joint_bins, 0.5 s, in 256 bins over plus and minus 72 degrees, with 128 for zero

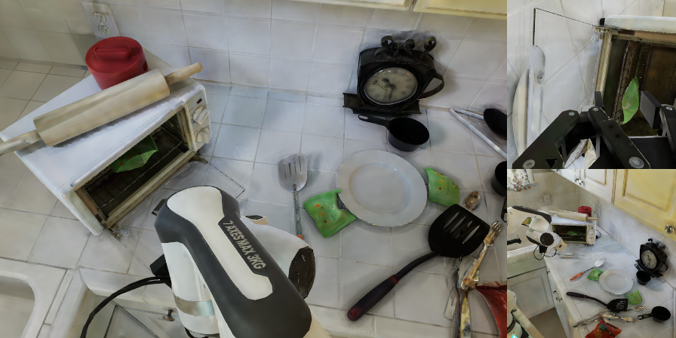R joints 31 -11 -13 -141 99 162 -30, 554 193 135, 60 57 -56, 34 45 83, 44. Camera 212 84 786, 54 -10 -84, -19 -98 -1

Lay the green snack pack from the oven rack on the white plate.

125 146 124 143 167 114 105 130
